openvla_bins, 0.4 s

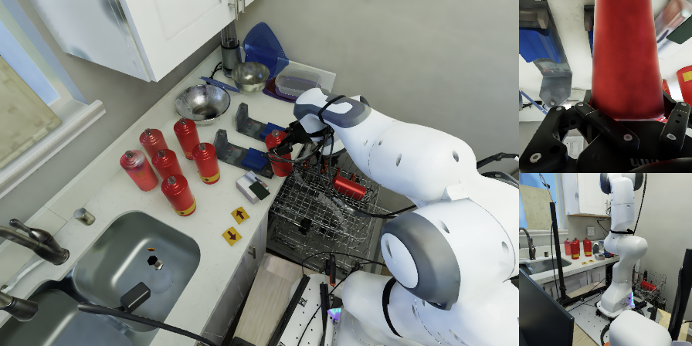R 58 -108 922, -64 18 74, -42 73 -54, 85. Camera 878, 0 -56 -83

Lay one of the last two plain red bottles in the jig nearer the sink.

128 128 128 128 129 128 174
